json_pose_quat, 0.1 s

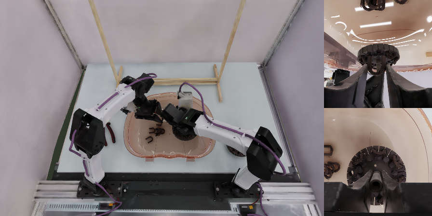R 278 -80 149, 71 -14 -69, -10 -99 10, 15. L 290 38 154, -9 -32 -94, 98 -21 -3, 30. Camera -160 -7 976, 52 3 -85, 1 -100 -4
{"right": {"position": [0.278, -0.080, 0.149], "rotation": [0.067, 0.919, -0.024, 0.389], "gripper": 0.015}, "left": {"position": [0.290, 0.038, 0.154], "rotation": [0.095, 0.764, 0.623, -0.138], "gripper": 0.030}}

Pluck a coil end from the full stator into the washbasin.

{"right": {"position": [0.284, -0.064, 0.166], "rotation": [-0.001, 0.914, 0.039, 0.404], "gripper": 0.000}, "left": {"position": [0.301, 0.061, 0.128], "rotation": [0.073, 0.773, 0.623, -0.094], "gripper": 0.000}}
